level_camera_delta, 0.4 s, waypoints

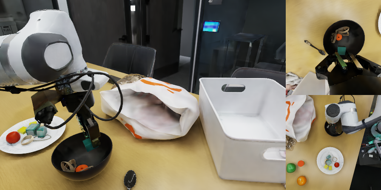R -154 354 417, 14 99 -1, -54 8 84, 30. Camera 447, -1 45 89, 100 3 0

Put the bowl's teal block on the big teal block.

R360485579505537508470
